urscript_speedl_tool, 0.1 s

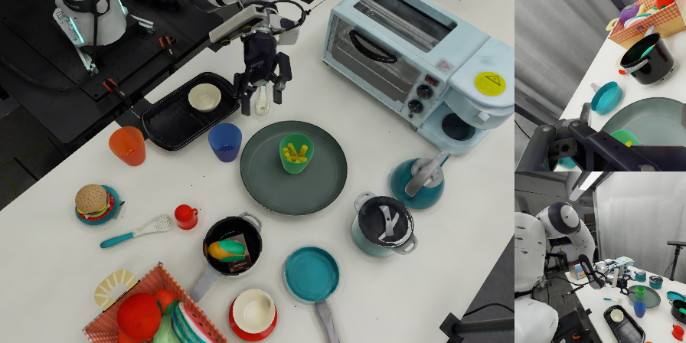R 8 693 498, 1 22 -98, -73 67 14, 87. Camera 857, 0 89 45, 100 0 0

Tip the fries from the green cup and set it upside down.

speedl(in_tool([-0.067, -0.045, -0.004, 0.27, -0.17, -0.91]), a=5)
rq_move(0)
